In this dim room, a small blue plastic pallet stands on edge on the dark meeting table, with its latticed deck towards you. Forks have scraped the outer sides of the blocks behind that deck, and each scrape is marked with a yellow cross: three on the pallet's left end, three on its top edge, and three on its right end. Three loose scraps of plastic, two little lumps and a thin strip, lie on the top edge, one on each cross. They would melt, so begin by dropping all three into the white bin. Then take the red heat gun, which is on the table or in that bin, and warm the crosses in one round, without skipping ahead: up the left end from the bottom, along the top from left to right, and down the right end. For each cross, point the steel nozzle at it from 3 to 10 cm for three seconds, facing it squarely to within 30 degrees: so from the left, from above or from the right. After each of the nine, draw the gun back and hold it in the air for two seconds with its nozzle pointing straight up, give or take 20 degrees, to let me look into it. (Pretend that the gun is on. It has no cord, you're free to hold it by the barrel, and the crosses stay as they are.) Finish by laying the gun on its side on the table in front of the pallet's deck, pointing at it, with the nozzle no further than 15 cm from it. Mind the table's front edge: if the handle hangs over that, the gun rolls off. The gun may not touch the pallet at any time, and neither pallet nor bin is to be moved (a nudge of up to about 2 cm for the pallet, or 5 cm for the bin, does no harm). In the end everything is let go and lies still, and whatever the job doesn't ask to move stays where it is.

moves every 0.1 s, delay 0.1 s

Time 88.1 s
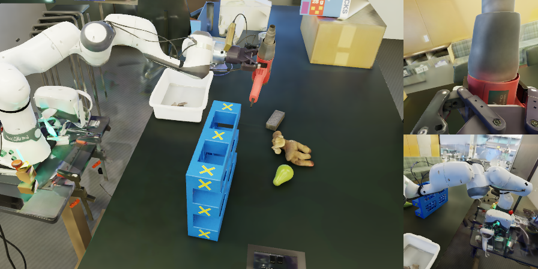C540 R569678583598507482481524405071e404647552

R498499523494499495490
R498499523494499496490
R498500522495498496490
R498497521497498497490
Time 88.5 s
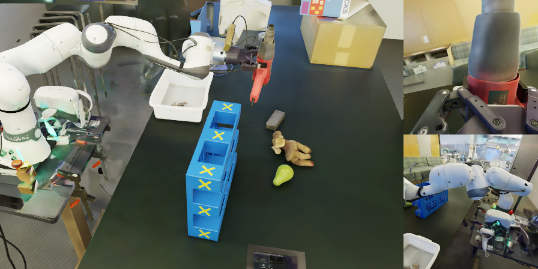C540 R569679585598504481480520404071e404648552

R499492517499498497490
R500489512
R501490505
R502494500
